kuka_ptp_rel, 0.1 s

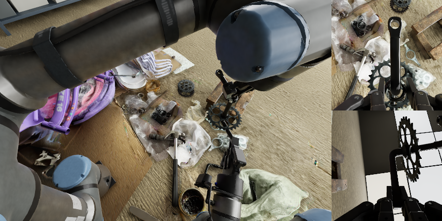R joints -23 -119 -146 94 52 -92, 445 -28 295, 88 46 14, -7 -15 99, 13. L joints -113 -95 -73 -98 110 -87, 478 58 441, 19 29 -94, 90 -44 4, 32. Camera 135 -7 779, 40 39 -83, 71 -71 1

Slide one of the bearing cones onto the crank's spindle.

R: GRIP(0.1)
L: PTP_REL {A1 -0.58, A2 -0.17, A3 -1.06, A4 0.66, A5 1.41, A6 -0.86}
L: GRIP(0.0)
